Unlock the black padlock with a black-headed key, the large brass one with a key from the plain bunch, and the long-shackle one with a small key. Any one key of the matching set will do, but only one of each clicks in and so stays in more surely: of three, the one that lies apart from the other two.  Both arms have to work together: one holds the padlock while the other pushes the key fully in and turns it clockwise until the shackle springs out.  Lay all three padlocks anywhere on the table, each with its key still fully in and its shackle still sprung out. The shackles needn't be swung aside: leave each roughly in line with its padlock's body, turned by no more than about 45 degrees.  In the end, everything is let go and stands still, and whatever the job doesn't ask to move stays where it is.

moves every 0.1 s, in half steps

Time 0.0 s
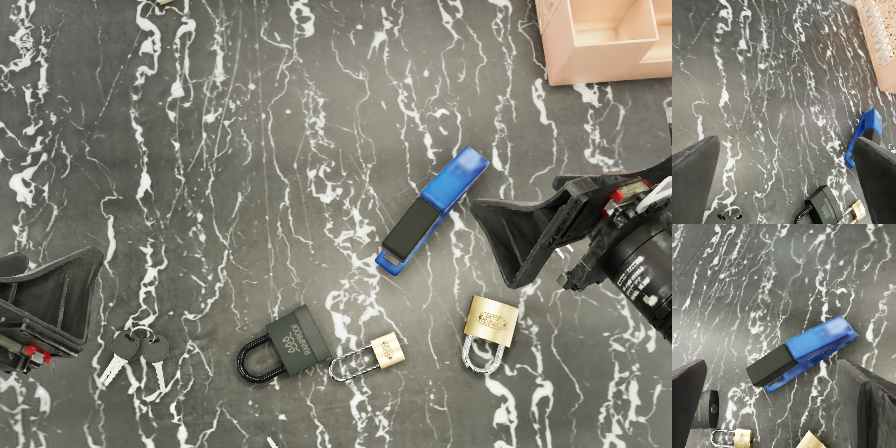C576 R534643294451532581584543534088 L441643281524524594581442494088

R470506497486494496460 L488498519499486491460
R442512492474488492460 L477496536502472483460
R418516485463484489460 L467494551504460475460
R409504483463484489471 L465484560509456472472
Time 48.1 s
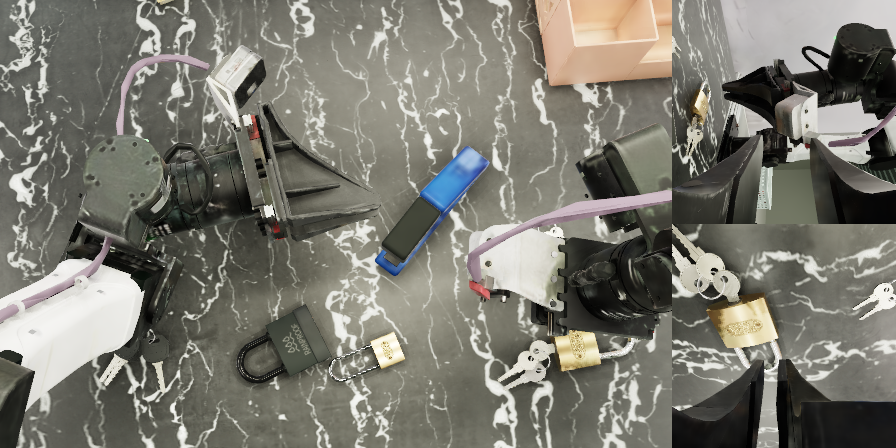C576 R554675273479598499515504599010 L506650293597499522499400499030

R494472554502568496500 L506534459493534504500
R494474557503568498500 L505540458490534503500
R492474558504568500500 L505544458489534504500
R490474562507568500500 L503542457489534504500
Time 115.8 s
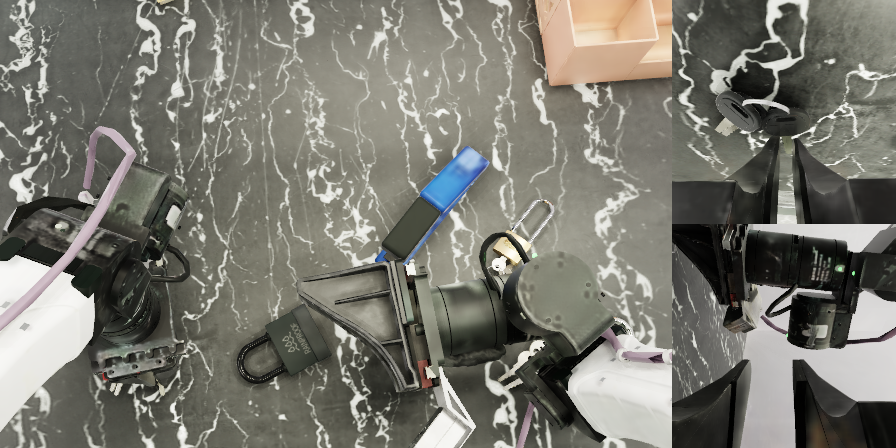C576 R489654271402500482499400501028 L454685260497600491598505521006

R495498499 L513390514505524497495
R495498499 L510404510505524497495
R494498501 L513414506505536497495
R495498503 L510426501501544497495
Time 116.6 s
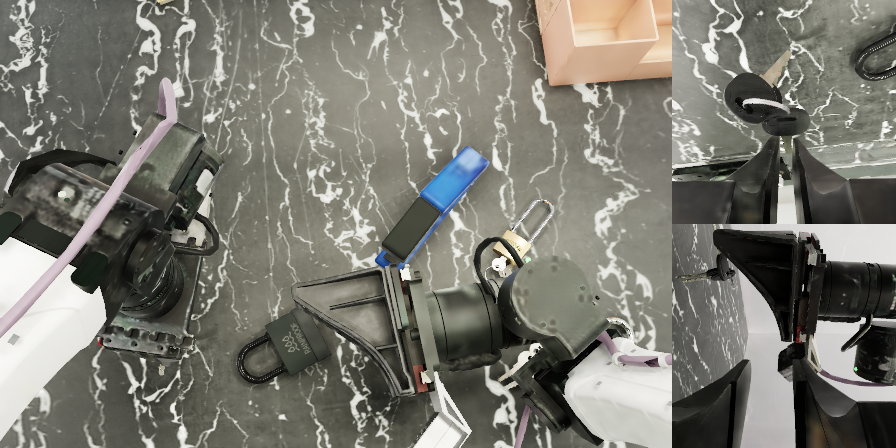C576 R488654270402501482499400502028 L459668264498600496598501482006

R491498505 L519460510499560498495
R491496505 L520460511499560498495
R491496508 L522458515501562497495
R491496508 L524458514501562497495
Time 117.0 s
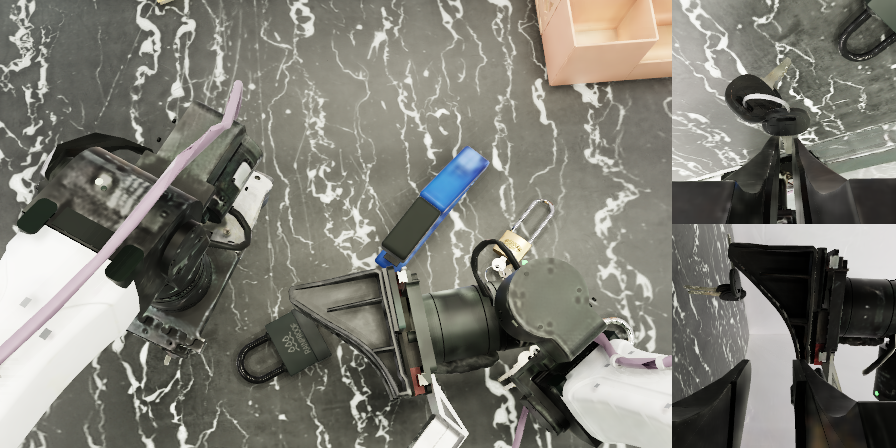C576 R488654270402501482499400502028 L463665266498600496589500455006

R491496508 L523460512501562497495
R489494509 L525460511502562499495
R489494509 L525460511502562499495
R489494509 L526460513502560499495
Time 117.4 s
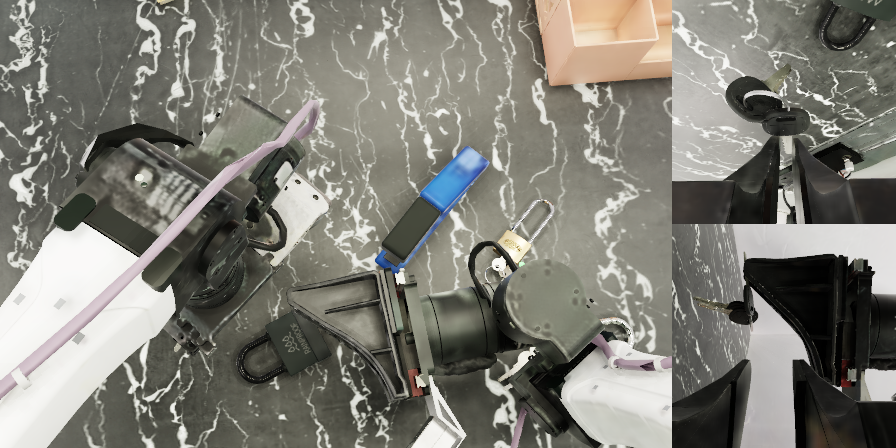C576 R487654269402501482499400502028 L467661268498600497572499431006

R487494510 L523462512501558497495
R487494510 L520464511501552497495
R488494512 L518468508500544500495
R490496510 L512472505500530500495
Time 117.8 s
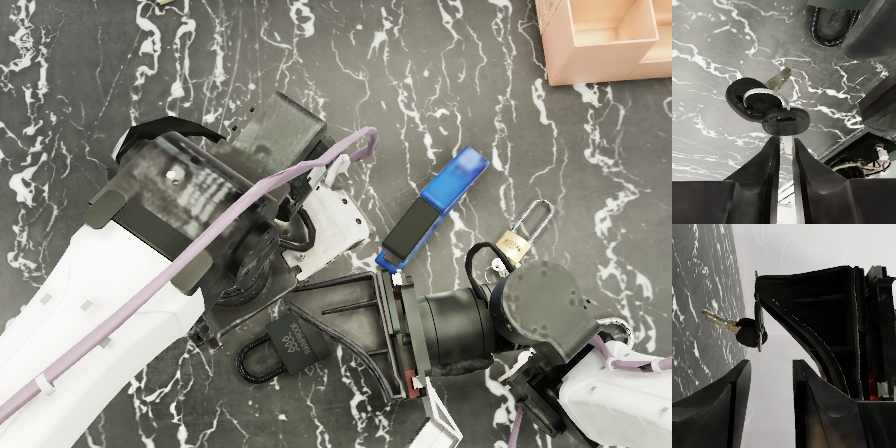C576 R487654269402501482499400502028 L470658269498600498554499416006

R490496510 L512474505502526499495
R490496510 L512474505502526499495
R490496510 L515472505502528499495
R492498509 L520472507502530496495
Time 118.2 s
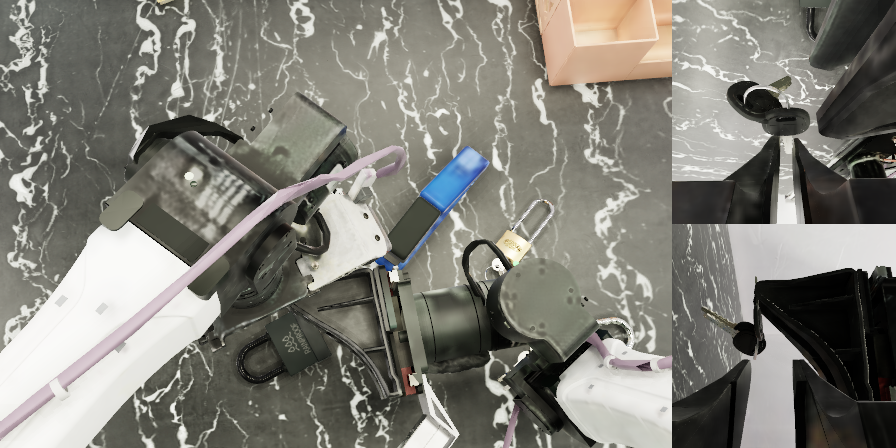C576 R486653270402500482500400501028 L472657270498600498543499410006

R494504506 L515476505501524497495
R497508502 L508478502501516497495
R498506501 L504480502501508497495
L503482501
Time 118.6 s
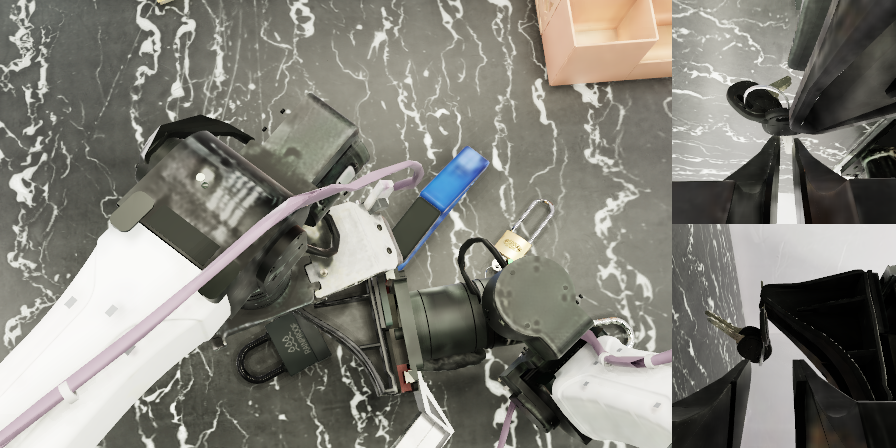C576 R485653270402500482499400501028 L473657270498600498536499407006

L504482500
L505482501
L505482501
L504488500
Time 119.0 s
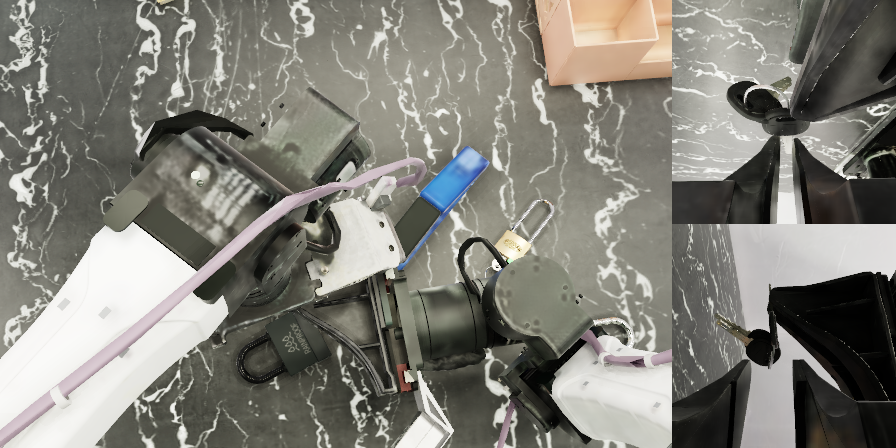C576 R485653270402500482499400501028 L473655271499600499535500406006

L502496496
L500500496
hold
hold
hold
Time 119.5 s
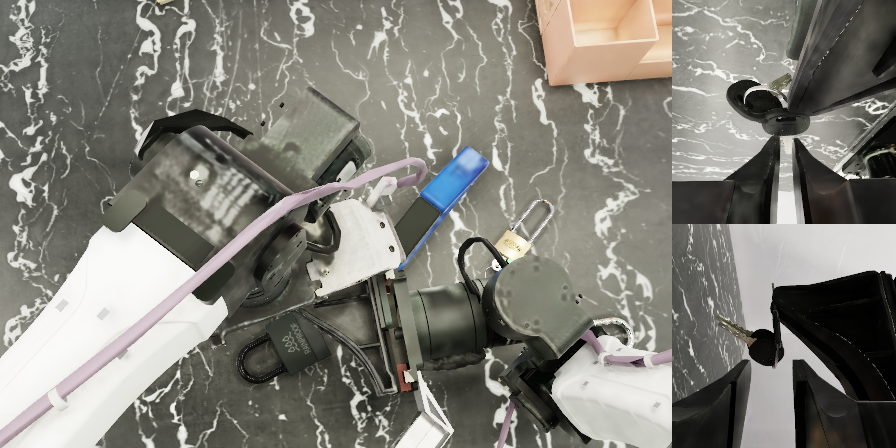C576 R485653270402500482499400501028 L473654270499600499535499406006

hold
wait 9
R495498496
R490496494501500497500
R484496493
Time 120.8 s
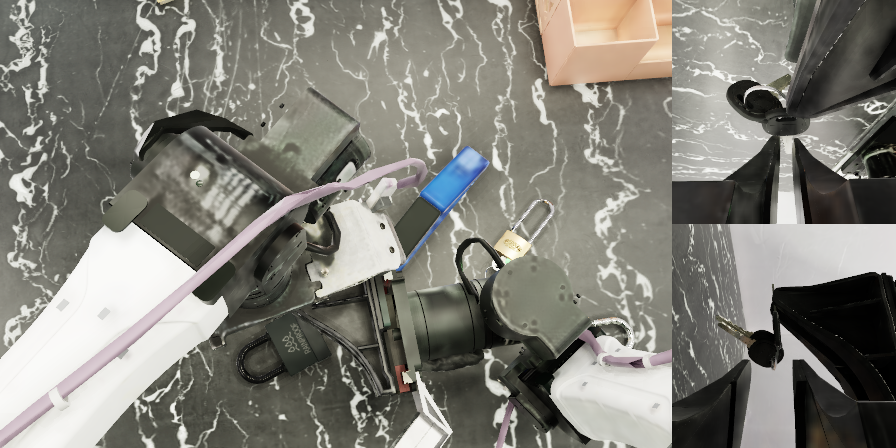C576 R485654270402501482499400501028 L473654270499600498535499406006

R480496493
R478492494
R479490496
R480490498
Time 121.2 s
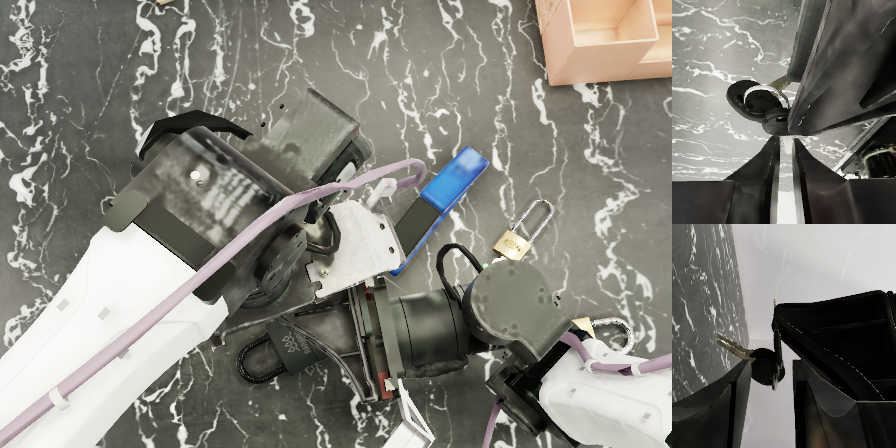C576 R481654268402502481498400501028 L473654270499600498535499406006

R480494498
R486496499
R486498499
R486500499
